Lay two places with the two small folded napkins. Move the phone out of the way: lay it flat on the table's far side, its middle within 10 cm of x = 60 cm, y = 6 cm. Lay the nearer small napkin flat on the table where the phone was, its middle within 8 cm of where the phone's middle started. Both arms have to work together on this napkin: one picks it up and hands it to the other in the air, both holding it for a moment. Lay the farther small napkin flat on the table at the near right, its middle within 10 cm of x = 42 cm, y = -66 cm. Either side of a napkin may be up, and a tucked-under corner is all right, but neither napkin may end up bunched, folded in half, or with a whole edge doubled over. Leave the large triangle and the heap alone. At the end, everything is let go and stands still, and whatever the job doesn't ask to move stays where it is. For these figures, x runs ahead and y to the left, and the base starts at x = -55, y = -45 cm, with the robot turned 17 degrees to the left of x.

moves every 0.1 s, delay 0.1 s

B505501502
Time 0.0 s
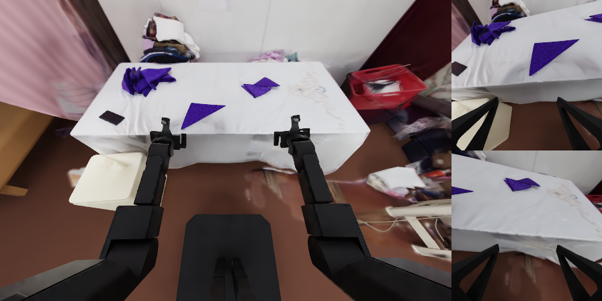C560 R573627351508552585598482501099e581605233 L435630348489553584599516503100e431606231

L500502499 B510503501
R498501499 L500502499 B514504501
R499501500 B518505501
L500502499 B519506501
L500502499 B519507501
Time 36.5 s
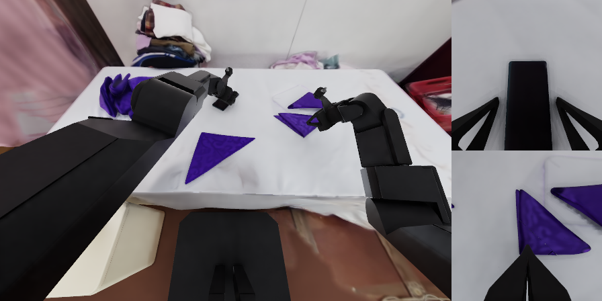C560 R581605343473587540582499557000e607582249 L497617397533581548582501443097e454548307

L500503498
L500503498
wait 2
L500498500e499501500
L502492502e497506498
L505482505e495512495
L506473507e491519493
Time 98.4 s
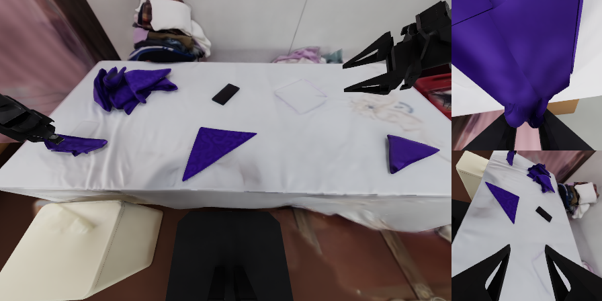C560 R573549329427561530505461592059e642512250 L330606324462592512463496407027e374515265

L491506502
L492506500498500502490
L491506499497499502490
L491506500497499502490
L494504502e503508505
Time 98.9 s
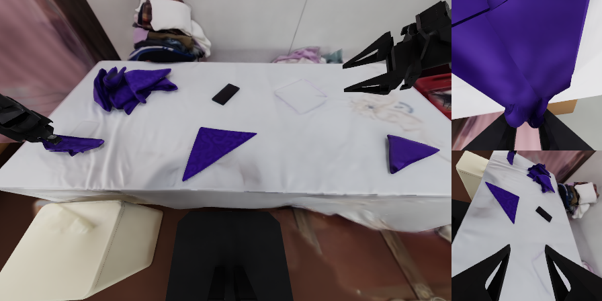C560 R573549329427561530505461592059e642512250 L327608325461591510463494407027e376517268

L497502500e500506501
L501503501
hold
hold
hold
hold
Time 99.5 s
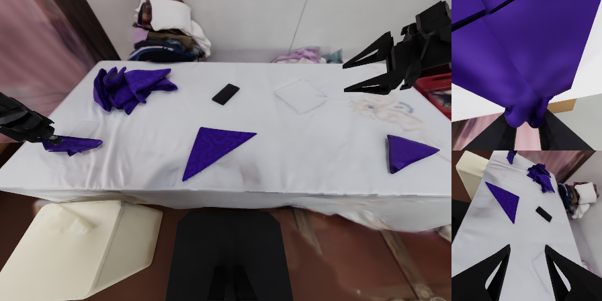C560 R573549329427561530505461592059e642512250 L326608325459591508463492408027e376519269

hold
L501500502
L502500502
hold
hold
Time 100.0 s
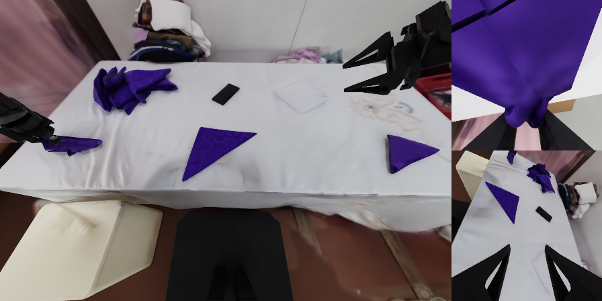C560 R573549329427561530505461592059e642512250 L326609325459591508463492407027e376519269

hold
hold
L503493491
L505486482
L509474483
L508463491
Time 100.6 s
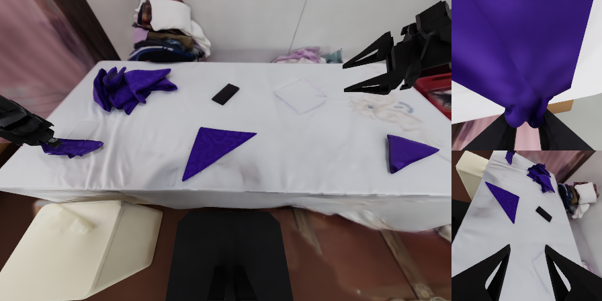C560 R573549329427561530505461592059e642512250 L327605319459591506465490407027e374516264

L515462500502503499490
L517464502502503499490
L512470506501500499490
L505475510501497500490
L497491518501495501490
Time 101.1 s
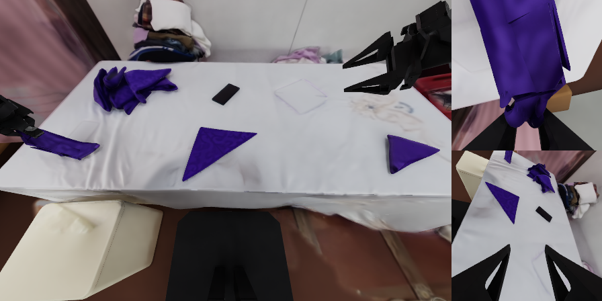C560 R573549329427561530505461592059e642512250 L332590320460591506467492406027e372510259

L493502527501494501490
L487513519500494501490
L484521508500495501490
L481522500499495502490
L482521499499495502490
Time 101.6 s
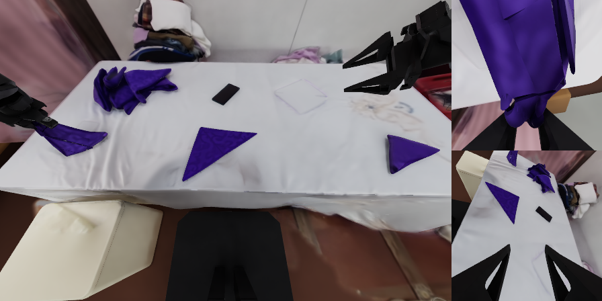C560 R573549329427561530505461592059e642512250 L329598329460591504472492404027e378514271

L490512502500497501490
L491509503
L490508502
L490510500500497501490
L493507501
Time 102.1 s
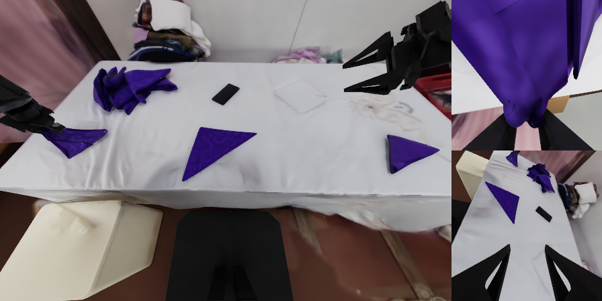C560 R573549329427561530505461592059e642512250 L326606331459591503474492404027e382521277

L493504501
L493504500
L493504500
L494504500
L494504501
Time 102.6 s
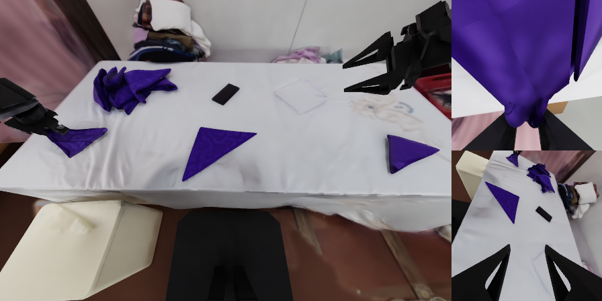C560 R573549329427561530505461592059e642512250 L325609332459591503475492404027e385525281

L495502499
L496499499
L497497499
L497497499
L498497499
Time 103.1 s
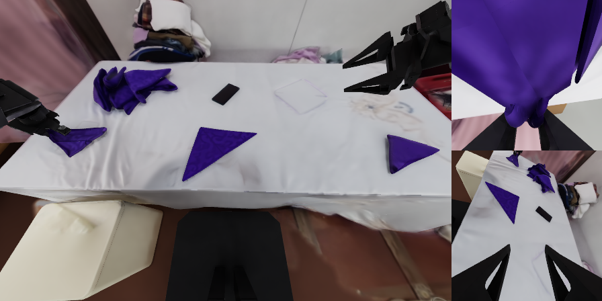C560 R573549329427561530505461592059e642512250 L324610333459591503475492403027e386527283

L498497499
L498498499
L498498499
L498498499
L498498499
L498498499
L498498499
L499498500
L499498500
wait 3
L500499500500500500524
L500499500500500500524
L500499500500500500521
L500499500500500500505
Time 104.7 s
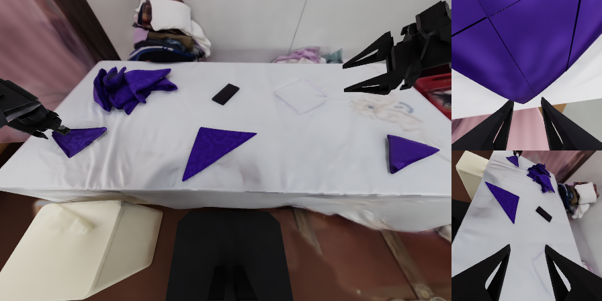C560 R573549329427561530505461592059e642512250 L324610333459591503476492403049e386526282

hold
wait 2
L500486500
L500474500
L501464501501501499506
L503465499500501499506
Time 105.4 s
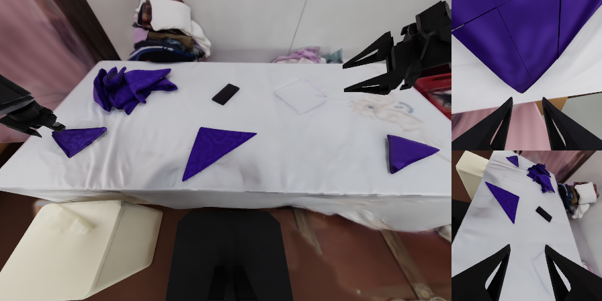C560 R573549329427561530505461592059e642512250 L323602332459591503478493403052e383520279

L509463493500502494500
L514459488500503488500
L512454482501502487500
L511454478500502488500
L512462482500503489500
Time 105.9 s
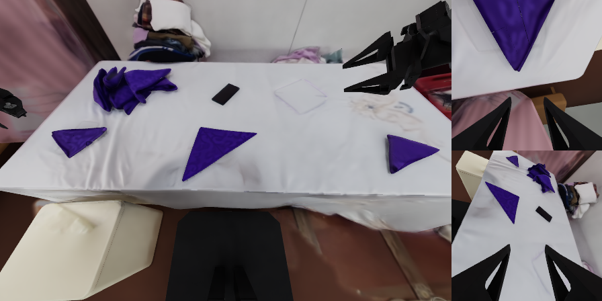C560 R573549329427561530505461592059e642512250 L326580324476597502477496403055e376507266

L512469487501502491500e489489471
L508484493500502495500e493498483
L508496502503502496500
L506500503
L506500504
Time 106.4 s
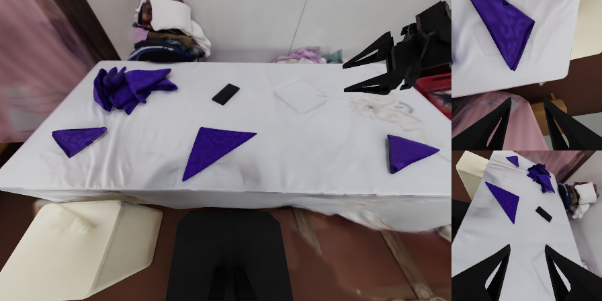C560 R573549329427561530505461592059e642512250 L328572319483599502476498403055e372503257

L505500503
L505500502
L504500502
L502500501
hold
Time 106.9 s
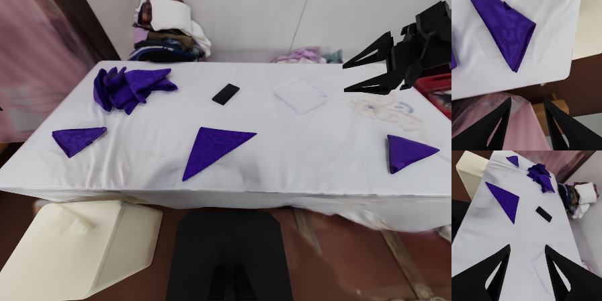C560 R573549329427561530505461592059e642512250 L329573320484599503475498403055e372503257

hold
hold
hold
hold
hold
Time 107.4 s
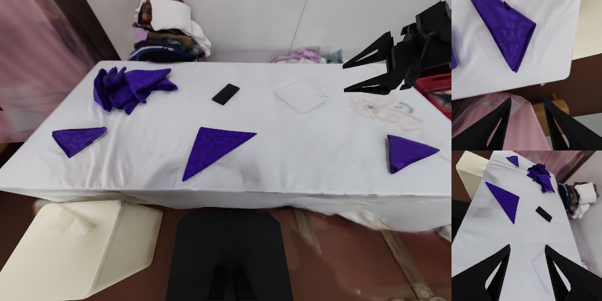C560 R573549329427561530505461592059e642512250 L329572320484599503475498403055e372503257

hold
hold
hold
hold
hold
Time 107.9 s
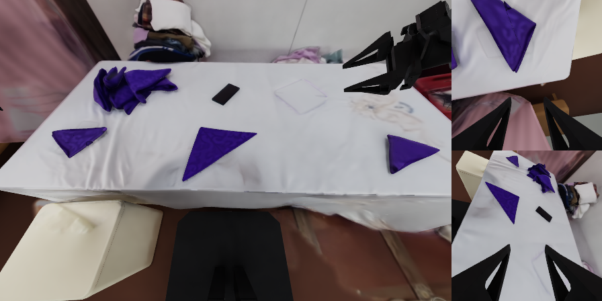C560 R573549329427561530505461592059e642512250 L329572320484599503475498403055e372503257

hold
hold
hold
hold
hold
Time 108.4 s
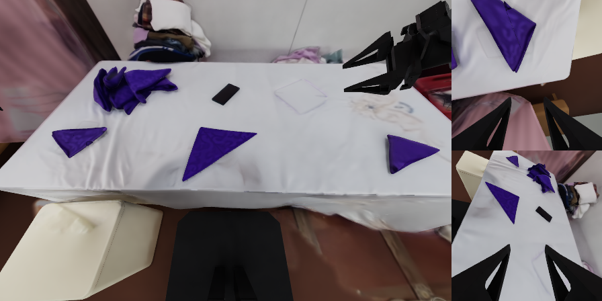C560 R573549329427561530505461592059e642512250 L329572320484599503475498403055e372503257

done
